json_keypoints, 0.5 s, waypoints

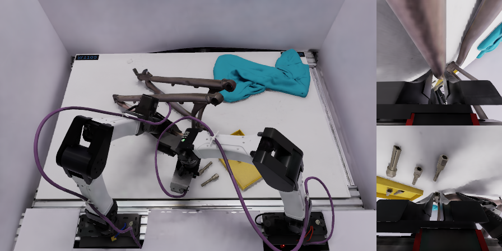R 231 25 50, 20 -1 -98, 25 97 4, 18. L 334 88 29, 34 -44 -83, 66 -52 54, 28. Camera -176 24 953, 51 1 -86, 0 -100 -2
{"right": {"points": [207.4, 26.8, 168.1, 226.2, 7.2, 49.7, 235.7, 43.5, 51.1]}, "left": {"points": [293.8, 141.3, 128.3, 350.2, 75.7, 41.7, 318.5, 100.7, 15.5]}}

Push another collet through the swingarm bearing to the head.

{"right": {"points": [199.2, 25.8, 160.8, 221.7, 27.7, 42.5, 227.2, 46.7, 45.5]}, "left": {"points": [298.3, 143.4, 129.9, 346.4, 85.9, 35.6, 333.1, 96.1, 24.7]}}
